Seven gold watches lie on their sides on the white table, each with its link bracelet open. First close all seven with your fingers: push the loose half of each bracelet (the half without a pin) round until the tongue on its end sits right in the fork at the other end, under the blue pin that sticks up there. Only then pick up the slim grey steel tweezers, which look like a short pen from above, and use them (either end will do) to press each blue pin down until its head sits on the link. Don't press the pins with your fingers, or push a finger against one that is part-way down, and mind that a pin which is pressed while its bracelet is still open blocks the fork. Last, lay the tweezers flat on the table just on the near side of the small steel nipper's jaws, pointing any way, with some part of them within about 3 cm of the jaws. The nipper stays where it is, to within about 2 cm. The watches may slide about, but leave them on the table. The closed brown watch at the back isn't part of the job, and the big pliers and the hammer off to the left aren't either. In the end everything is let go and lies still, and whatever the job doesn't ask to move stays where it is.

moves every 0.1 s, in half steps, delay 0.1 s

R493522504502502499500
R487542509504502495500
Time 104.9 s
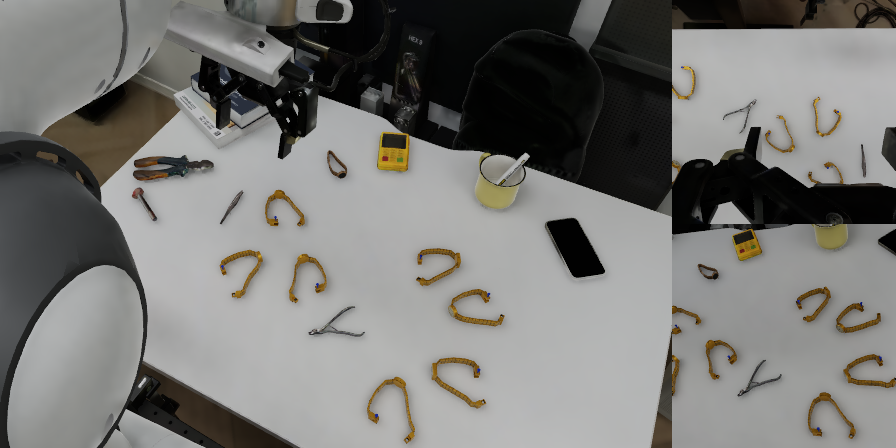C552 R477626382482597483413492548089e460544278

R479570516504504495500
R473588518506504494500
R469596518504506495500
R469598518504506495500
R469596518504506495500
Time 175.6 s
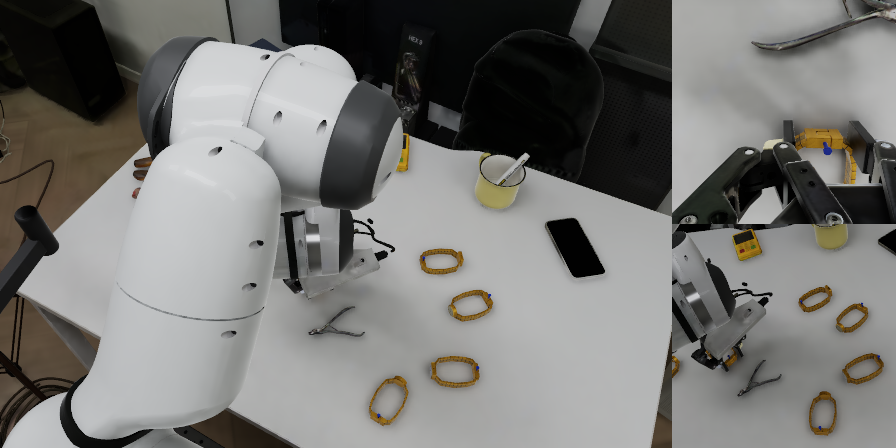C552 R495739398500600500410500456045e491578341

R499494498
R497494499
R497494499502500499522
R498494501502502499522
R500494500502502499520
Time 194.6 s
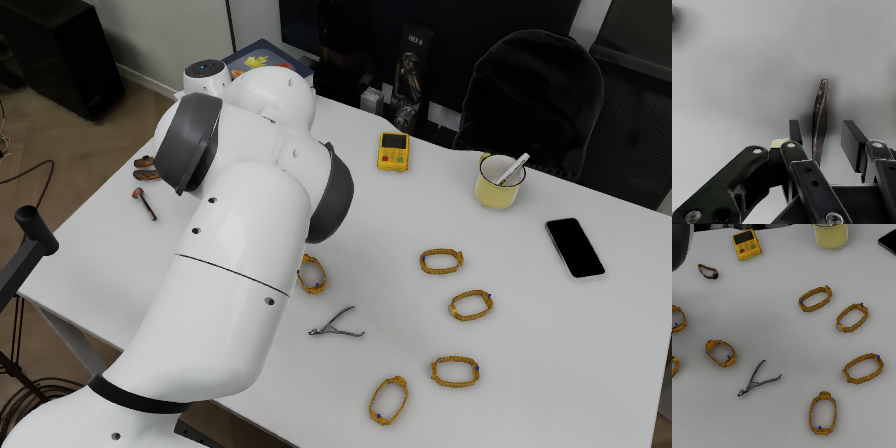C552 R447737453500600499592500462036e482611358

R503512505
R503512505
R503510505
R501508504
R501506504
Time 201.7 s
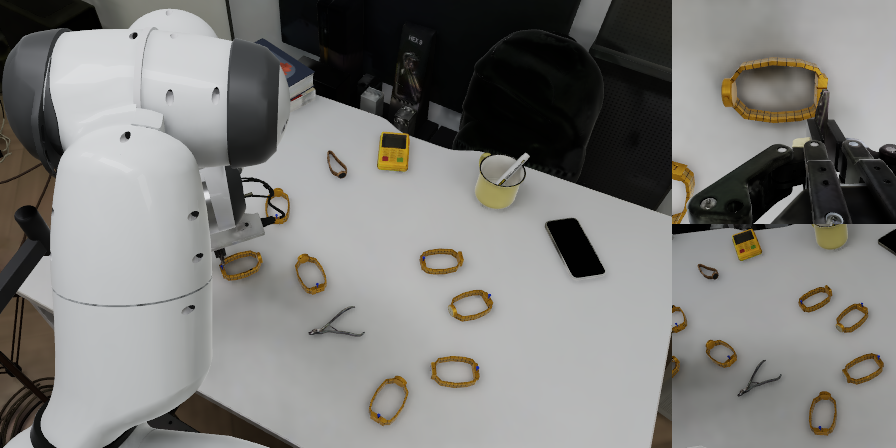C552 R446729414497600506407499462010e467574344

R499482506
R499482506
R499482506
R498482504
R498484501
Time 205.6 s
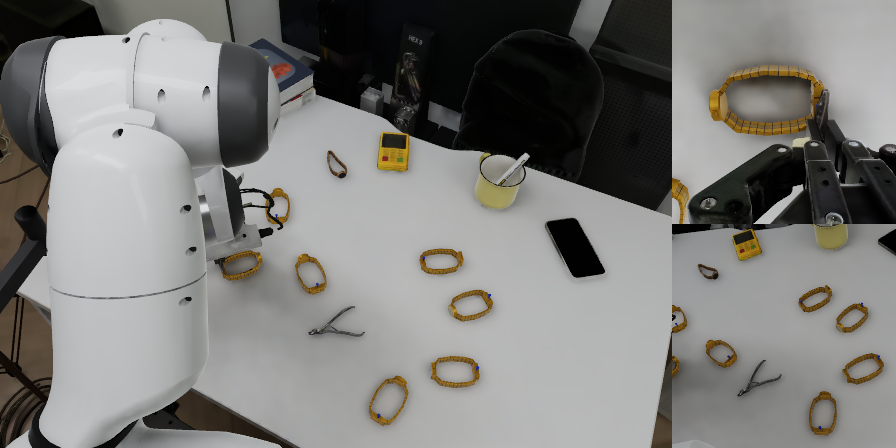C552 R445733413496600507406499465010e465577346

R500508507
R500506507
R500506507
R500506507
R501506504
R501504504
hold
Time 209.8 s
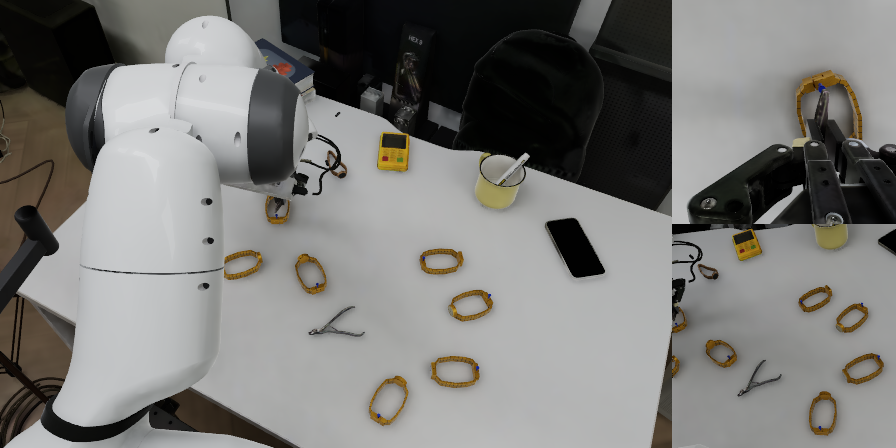C552 R474729448503600509404501529010e470589353

R495496496
R496496498
R496496498
R498496497
R499496498
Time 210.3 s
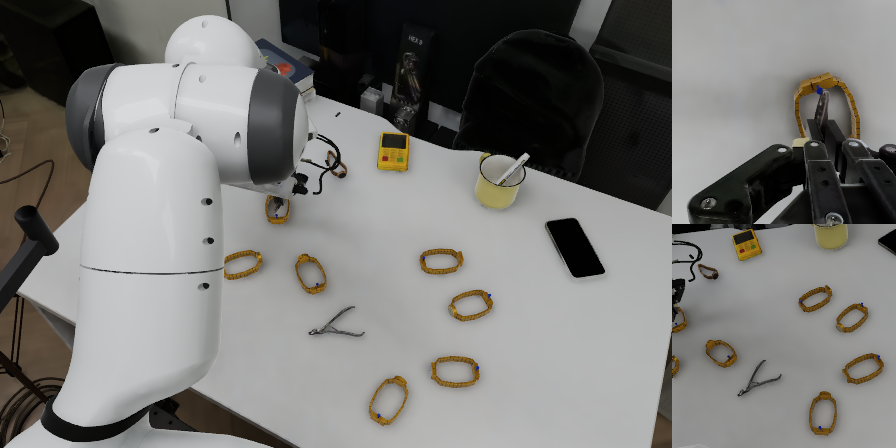C552 R473729447502600508404500528010e470589353

R501496497
R501496497
R501496497
R501496497
R501496497
R502498496
R502500496
R501500497
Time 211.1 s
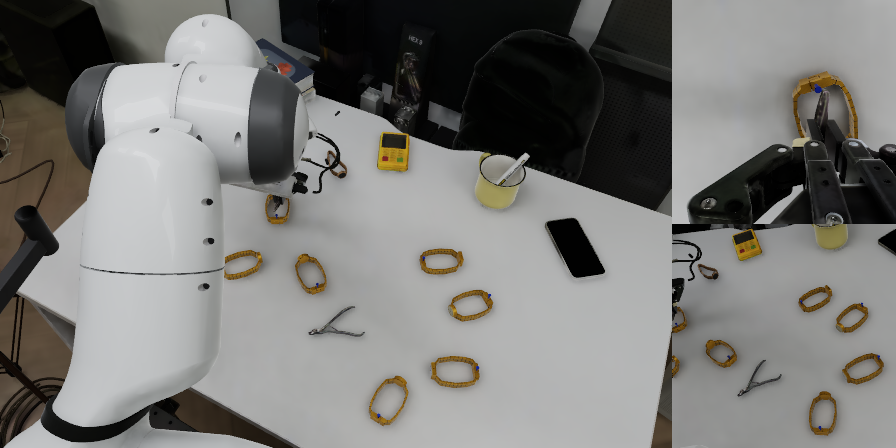C552 R473728448502600508404500528010e470589353

R499500496
R499500496
hold
hold
hold
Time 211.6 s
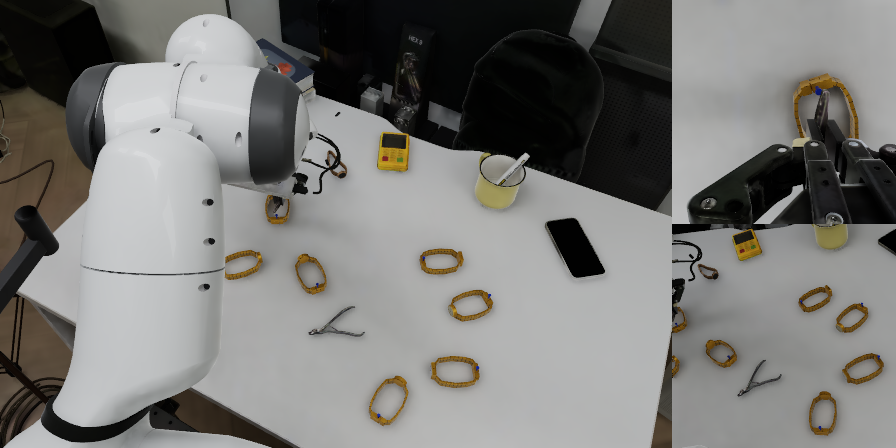C552 R473728447502600508404500528010e470589353

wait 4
R500510500
R500518500
R500520500
R501520504
R500520507
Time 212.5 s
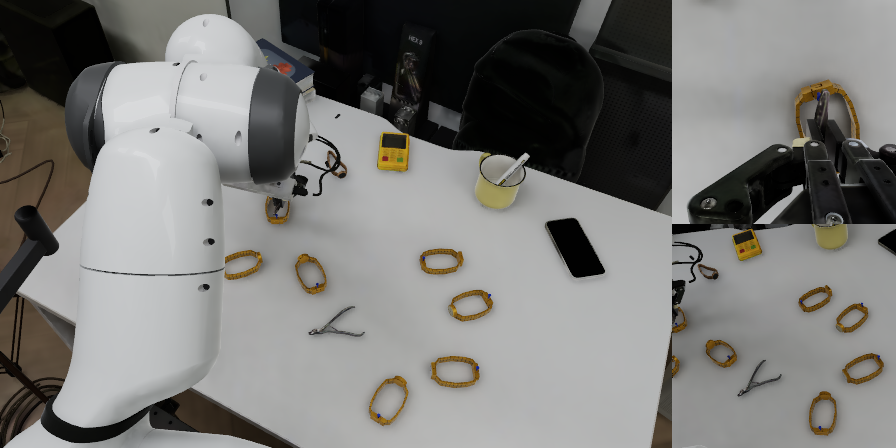C552 R473729446502600507404500528010e470589353

R501522509
R501524512
R501528512
R502530513
R502532513
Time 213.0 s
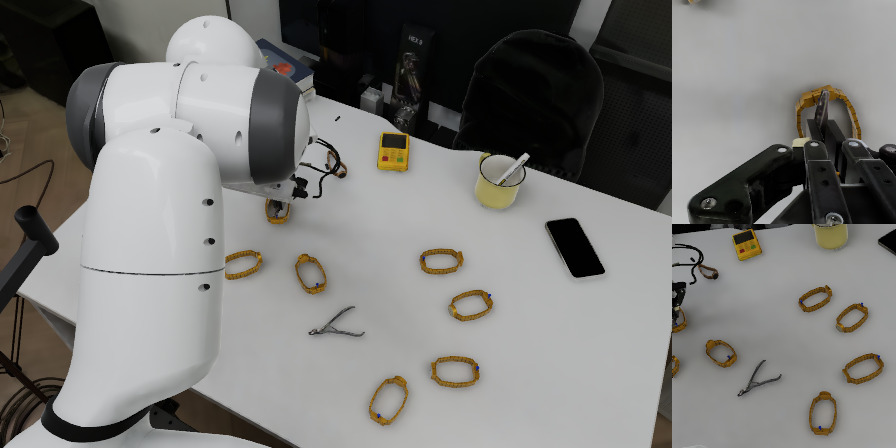C552 R473730445502600506404500528010e470589353

R501530516
R501530516
R502524518
R503522519
R503518519
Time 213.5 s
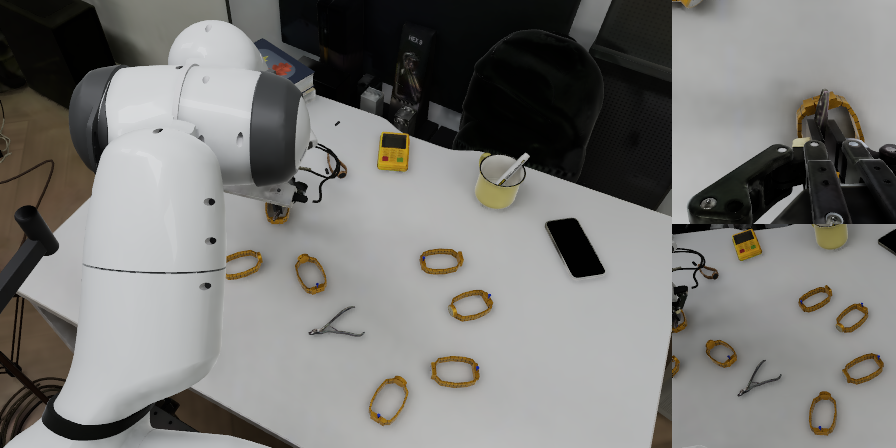C552 R473732444502600506404500528010e470590353

R503518519
R503518519
R503518519
R502516518
R503514515
R502510511
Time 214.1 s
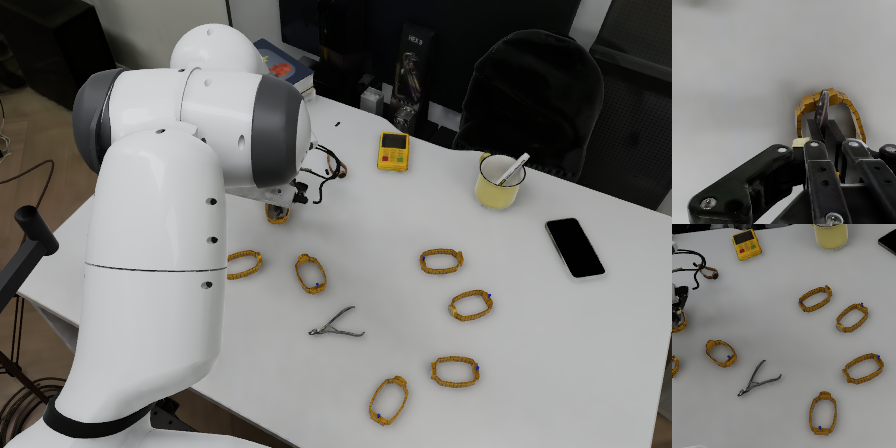C552 R473734446502600507404499528010e470592354

R502504506
hold
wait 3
R501480497
R501462497
R512438478
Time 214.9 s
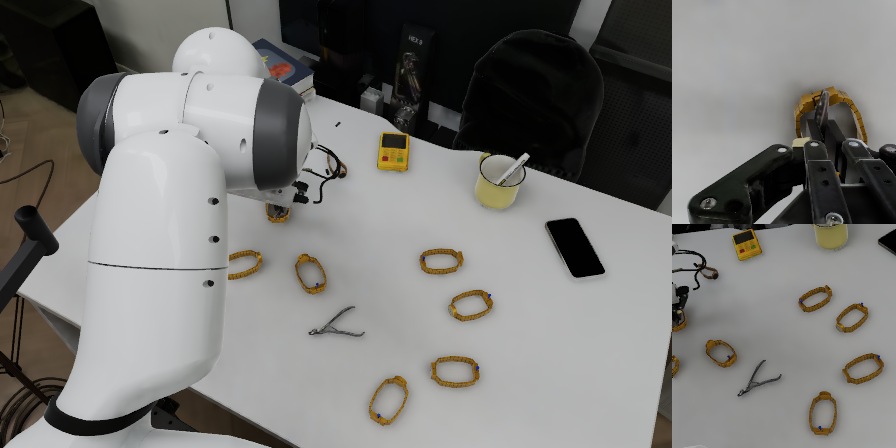C552 R473734447502600508404499528010e471592354

R521418455
R534422425499498498491
R542434397
R541450391
R541464384
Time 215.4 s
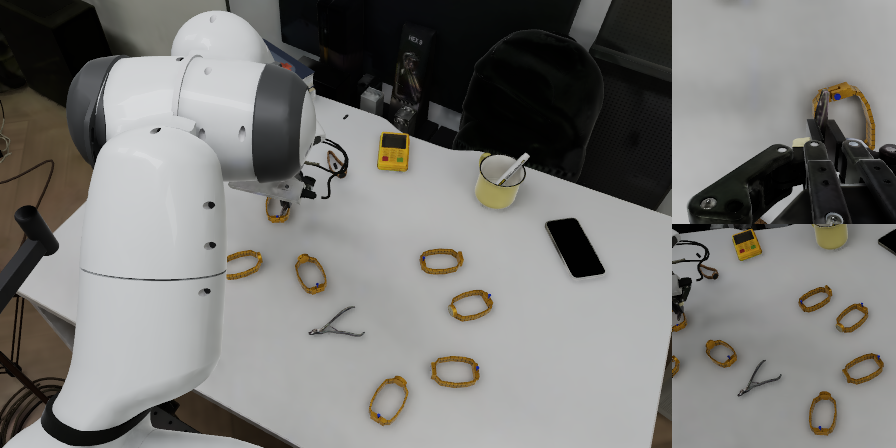C552 R478727443502600509404500528010e472585351

R538470384
R534472391
R535472390500496500491
R537470389
R534470396
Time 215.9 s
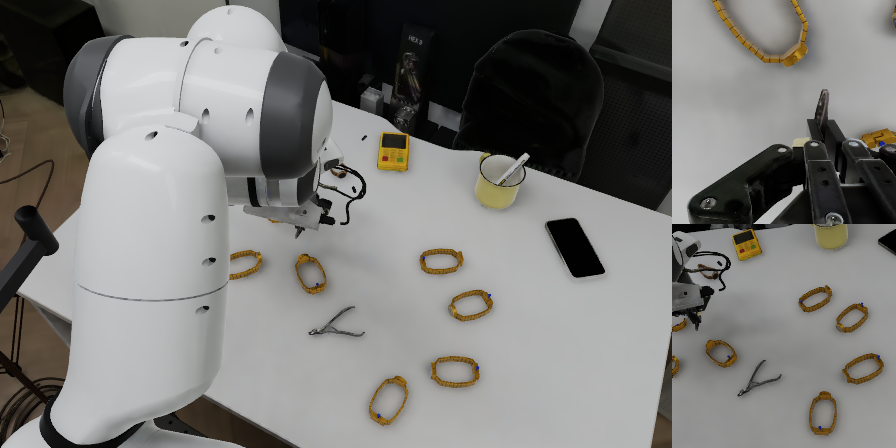C552 R486726427502600509404500528010e476577345

R530472401
R524474410
R518476418500496500491
R510476436
R507480445
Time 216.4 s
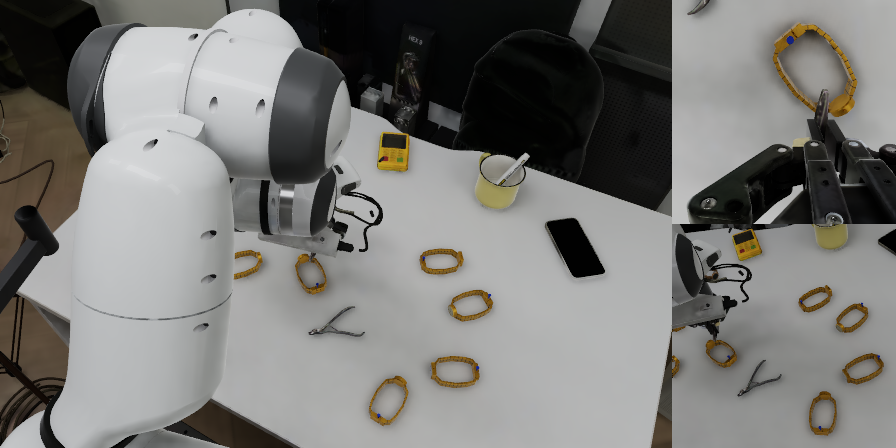C552 R493726414503600509404500527010e480572340

R505482453
R505486456
R505486461
R502484467
R500486471
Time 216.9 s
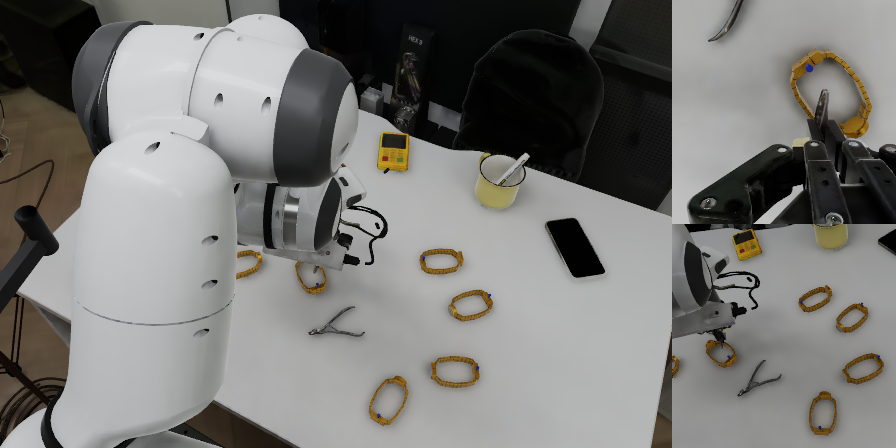C552 R495727409502600509403500526010e481571339

R500488474
R500492474
R502496474
R502494477
R501492480
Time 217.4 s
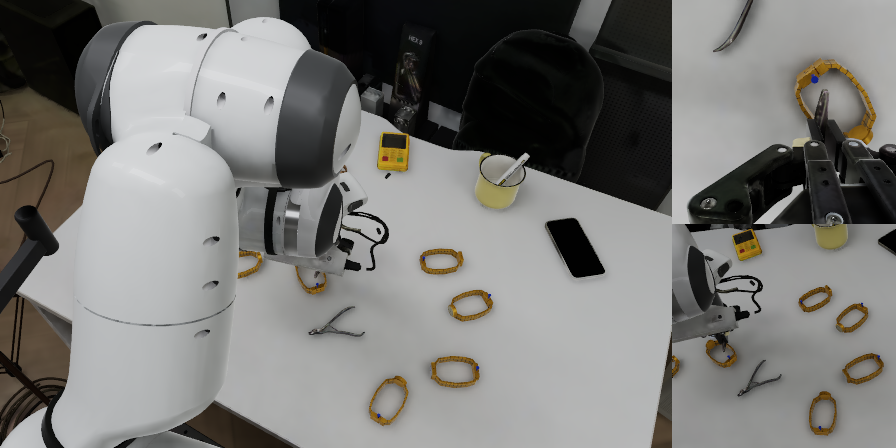C552 R496728407502600509403500526010e482571339

R501492483
R500490486
R500490486
R500490486
R498490487
R498488489
R498488494
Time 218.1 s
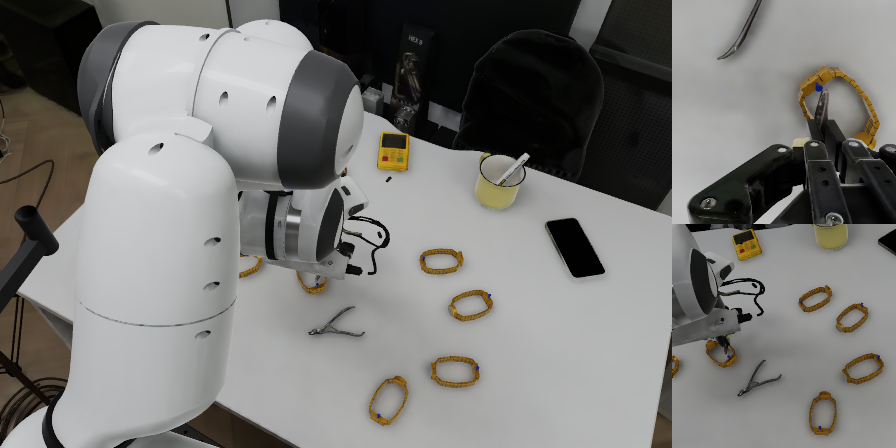C552 R496729405502600509403500526010e482571339

R498488497
R499492498
R499496498
hold
hold
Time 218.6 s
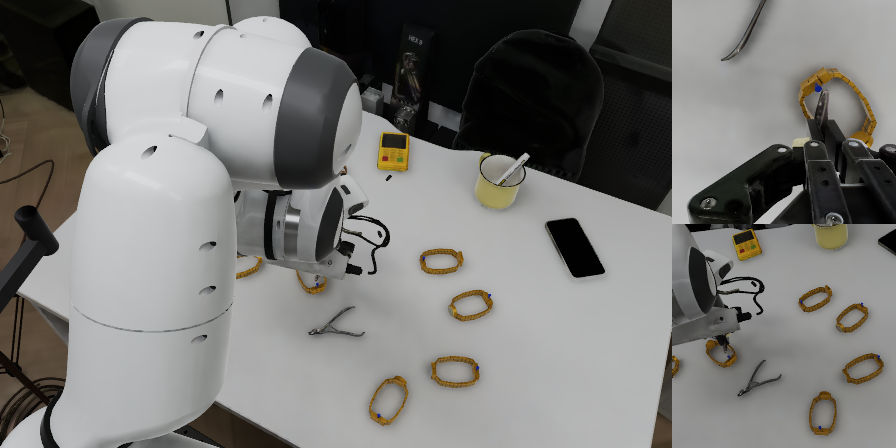C552 R496727405503600509403500526010e482570338

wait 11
R501510502
R503518501
R503524501
R504526502
R504524507
R504522509
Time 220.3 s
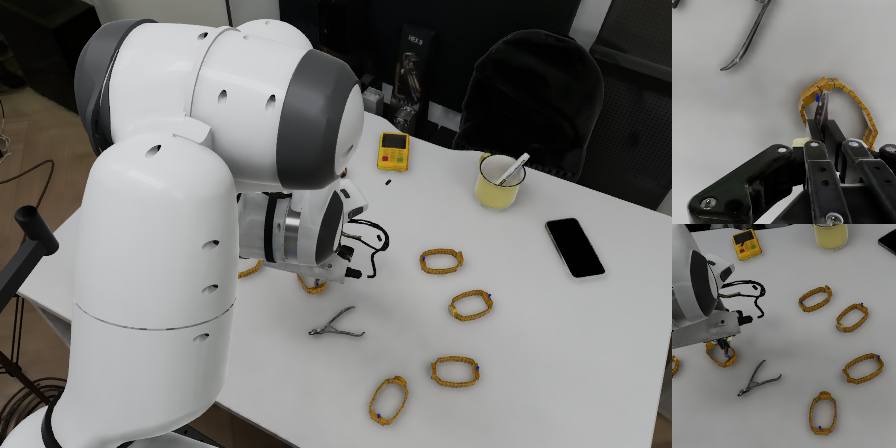C552 R495729403502600508403500526010e482571338

R505520511
R505518511
R505518511
R505520511506498498491
R505522511506498498491
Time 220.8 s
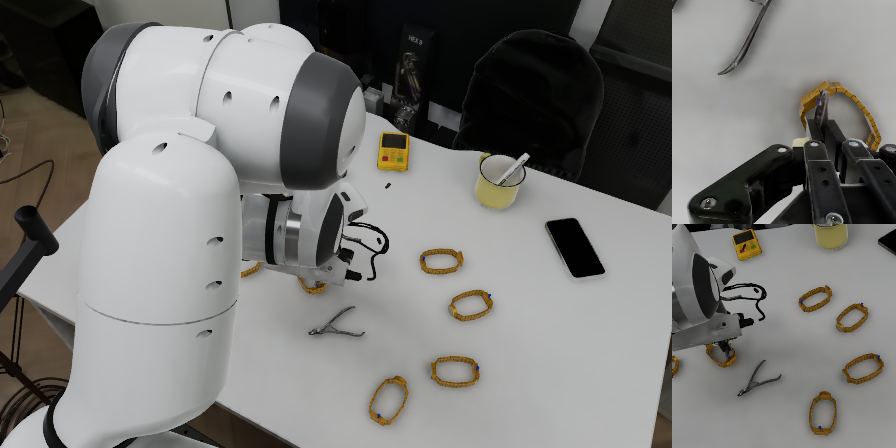C552 R495731403502600507403500526010e483572339

R505524511
R507524510
R508522512
R508518512
R508514512
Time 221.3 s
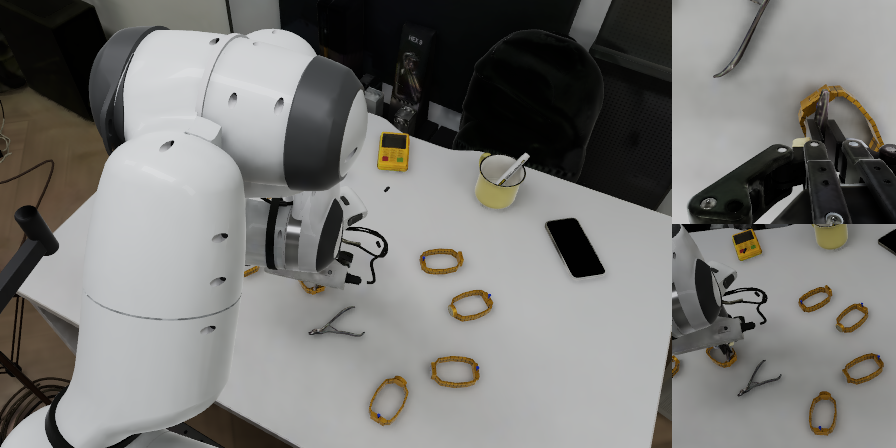C552 R495733403501600508403499525010e483574341

R508512512
R507510510
R507510507
R505508504
R502504503
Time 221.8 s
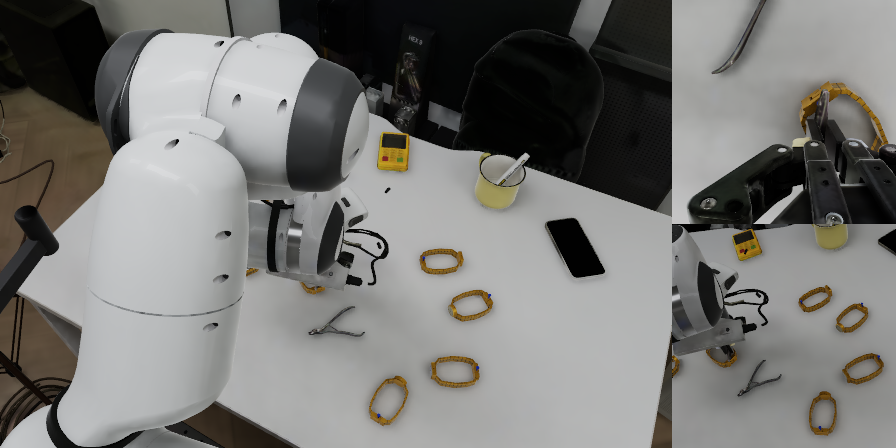C552 R496734404502600509403499525010e483575342

hold
hold
hold
hold
hold
R500480500
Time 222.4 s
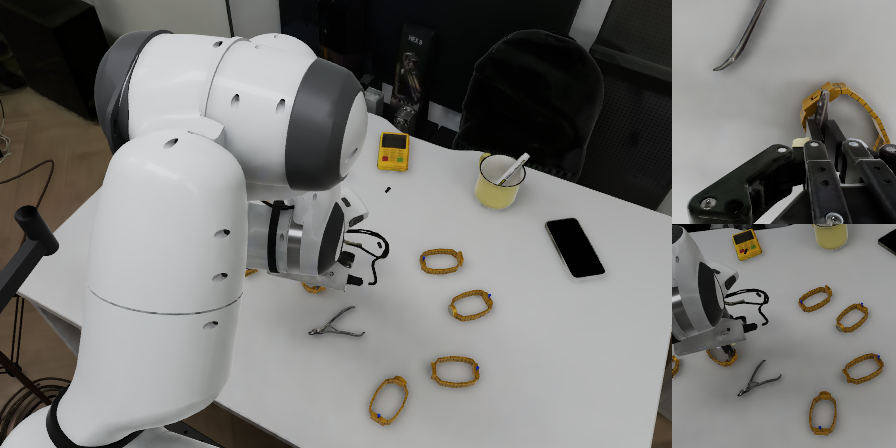C552 R496734404502599510403500525010e483575342

R500458500
R521446506500506500491
R539436508500512500491
R563440508498516501491
R580450509497518502491
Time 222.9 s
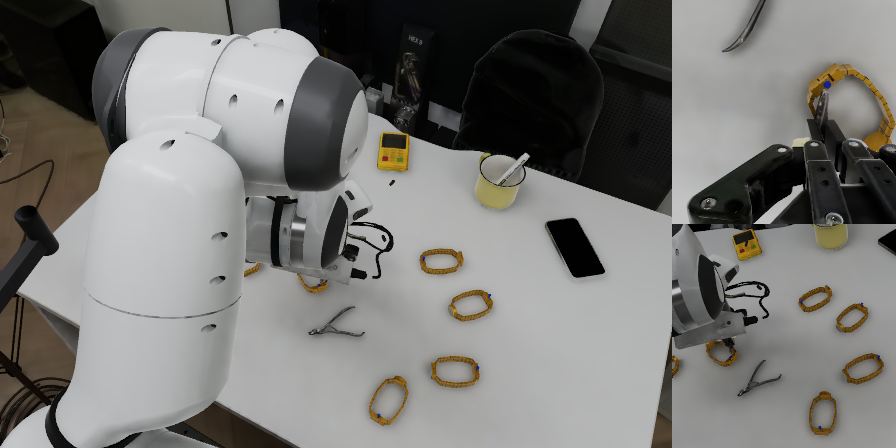C552 R500731407504599512403500526010e484574341

R577462507495516503491
R578472508495514503491
R577478514496514505491
R568484515496512505491
R570490518497512507491
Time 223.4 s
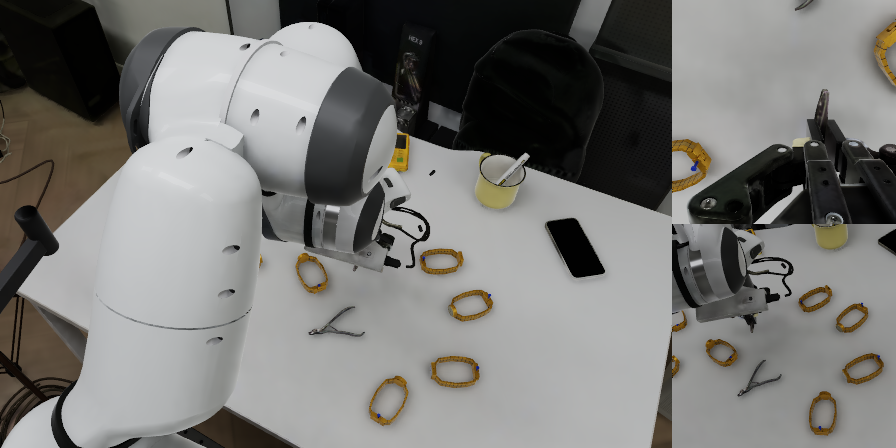C552 R516726410506599511406502535010e489573338

R571494520499514506491
R565496522499512506491
R568496522497512507491
R572496525497514507491
R568496522497512507491
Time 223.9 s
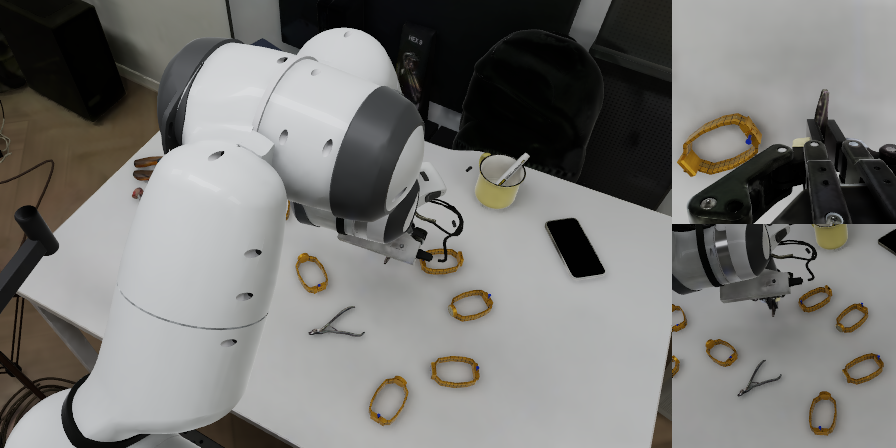C552 R532726414507599510409503541010e495577338

R563496523500512507491
R555498518500512507491
R545498518500512507491
R530498513498510508491
R522498512498510508491
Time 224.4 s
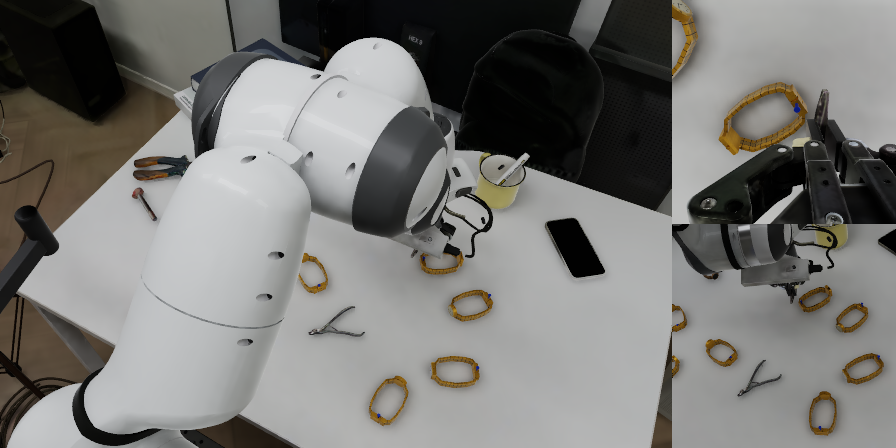C552 R545726418508599510412502547010e500582339

R518498509497510507491
R514498507497510507491
R513498506499510506491
R509496503500510507491
R506498501500508507491
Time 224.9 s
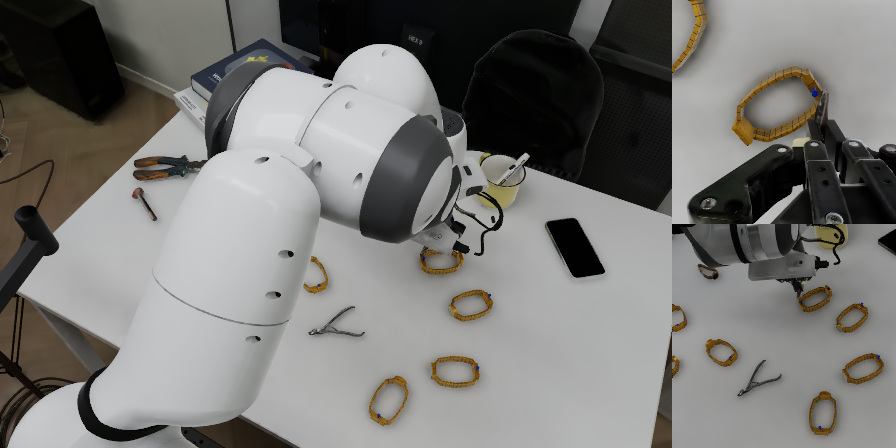C552 R549728420509599510413502550010e502585340

R506500501498508508491
R504502499497506507491
R500500500497506507491
R497496499499506506491
R494492499500506507491
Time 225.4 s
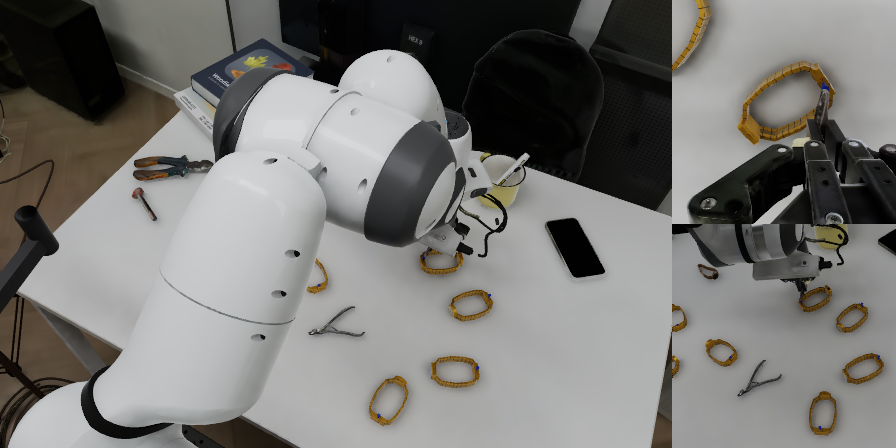C552 R551729420509599510414502551010e503587341

R493490497500506507491
R493488497500506507491
R493490497500506507491
R493490497499504506491
R492490498
